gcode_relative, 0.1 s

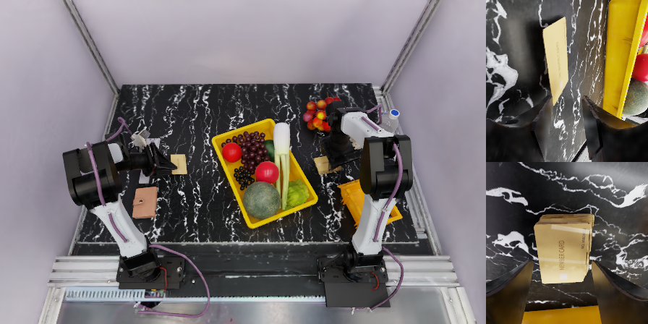R 375 -284 36, 6 -24 -97, -97 -24 0, 65. L 344 284 35, 39 -73 -56, 7 -58 81, 33. Camera -172 14 963, 50 1 -86, 0 -100 -1

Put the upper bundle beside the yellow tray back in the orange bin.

T1 G91 G1 X0.0 Y0.0 Z0.0 A0.0 B0.0 C0.0 S66.0
T2 G91 G1 X0.0 Y0.0 Z0.0 A0.0 B0.0 C0.0 S33.4
